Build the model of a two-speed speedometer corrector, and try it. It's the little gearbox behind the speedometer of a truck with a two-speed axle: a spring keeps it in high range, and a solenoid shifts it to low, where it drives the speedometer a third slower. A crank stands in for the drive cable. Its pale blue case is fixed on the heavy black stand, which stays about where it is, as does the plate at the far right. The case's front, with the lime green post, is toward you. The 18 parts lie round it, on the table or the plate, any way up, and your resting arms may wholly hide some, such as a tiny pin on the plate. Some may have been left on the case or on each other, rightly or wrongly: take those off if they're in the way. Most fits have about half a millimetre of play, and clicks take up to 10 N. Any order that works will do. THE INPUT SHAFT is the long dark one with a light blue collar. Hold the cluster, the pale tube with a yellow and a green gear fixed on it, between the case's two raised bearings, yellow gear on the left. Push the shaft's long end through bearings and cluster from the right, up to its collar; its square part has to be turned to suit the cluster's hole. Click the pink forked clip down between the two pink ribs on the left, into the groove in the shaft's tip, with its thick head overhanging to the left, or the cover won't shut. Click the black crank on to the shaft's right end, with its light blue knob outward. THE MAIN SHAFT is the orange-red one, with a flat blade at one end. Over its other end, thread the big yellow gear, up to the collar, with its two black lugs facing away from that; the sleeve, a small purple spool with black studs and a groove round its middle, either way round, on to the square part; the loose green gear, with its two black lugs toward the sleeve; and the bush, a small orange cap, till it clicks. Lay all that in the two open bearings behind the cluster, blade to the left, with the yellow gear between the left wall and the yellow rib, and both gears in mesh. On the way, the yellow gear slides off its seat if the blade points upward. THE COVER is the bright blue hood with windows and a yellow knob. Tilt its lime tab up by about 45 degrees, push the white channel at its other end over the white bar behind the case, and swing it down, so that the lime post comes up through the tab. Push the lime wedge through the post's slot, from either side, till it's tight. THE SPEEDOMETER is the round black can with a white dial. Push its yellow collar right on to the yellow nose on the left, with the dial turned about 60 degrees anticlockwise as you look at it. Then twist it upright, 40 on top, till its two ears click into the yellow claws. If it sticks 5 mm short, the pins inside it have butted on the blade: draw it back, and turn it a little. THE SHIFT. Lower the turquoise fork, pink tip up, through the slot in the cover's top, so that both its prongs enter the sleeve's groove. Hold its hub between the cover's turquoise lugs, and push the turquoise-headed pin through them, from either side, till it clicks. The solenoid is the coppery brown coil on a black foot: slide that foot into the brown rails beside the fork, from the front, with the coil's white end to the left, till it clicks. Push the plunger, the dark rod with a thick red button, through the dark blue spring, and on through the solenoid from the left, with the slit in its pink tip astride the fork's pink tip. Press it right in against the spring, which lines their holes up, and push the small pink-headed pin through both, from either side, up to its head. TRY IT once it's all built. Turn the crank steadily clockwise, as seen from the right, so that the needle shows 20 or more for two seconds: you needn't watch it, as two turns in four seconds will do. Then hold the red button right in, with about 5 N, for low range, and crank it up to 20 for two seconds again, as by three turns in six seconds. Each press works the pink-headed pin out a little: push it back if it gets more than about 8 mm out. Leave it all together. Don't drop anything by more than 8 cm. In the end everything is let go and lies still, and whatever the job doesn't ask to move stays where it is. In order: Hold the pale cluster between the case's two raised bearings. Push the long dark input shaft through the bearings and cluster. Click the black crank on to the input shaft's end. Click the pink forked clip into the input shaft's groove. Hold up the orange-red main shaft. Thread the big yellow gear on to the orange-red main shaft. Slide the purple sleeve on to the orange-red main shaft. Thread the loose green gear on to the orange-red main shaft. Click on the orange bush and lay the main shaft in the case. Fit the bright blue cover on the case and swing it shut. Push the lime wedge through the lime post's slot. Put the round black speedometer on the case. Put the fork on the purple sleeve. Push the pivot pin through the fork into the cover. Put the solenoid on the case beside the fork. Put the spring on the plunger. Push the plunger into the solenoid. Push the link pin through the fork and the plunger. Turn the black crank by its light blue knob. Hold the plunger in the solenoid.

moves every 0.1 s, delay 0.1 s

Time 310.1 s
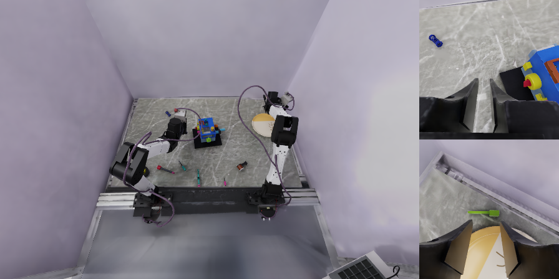C557 R625714456573552544551503414046 L462699412514535593599500485019

R512501492497506499500
R512500492498505499500
R512499492498505499500
R512500492498505499500
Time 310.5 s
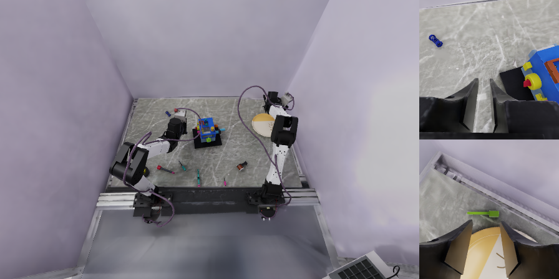C557 R625714455573553543550502413046 L462699412514535593599500485019

R510500493498505499500
R507500495498503499500
R502502498
R499503499
